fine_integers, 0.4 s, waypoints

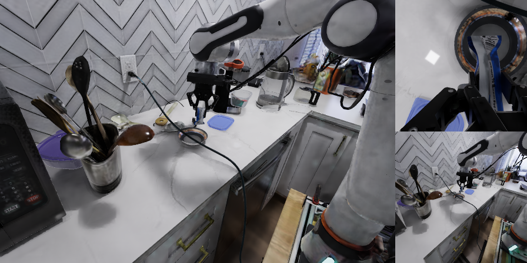R 576 -121 112, -8 16 -98, 89 46 1, 36. Camera 167 512 476, 47 -72 -52, -81 -58 7
57601,-12121,11187,-15515,-25540,-1486,3556

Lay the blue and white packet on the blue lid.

57247,-17393,10846,-9430,-27343,-777,34
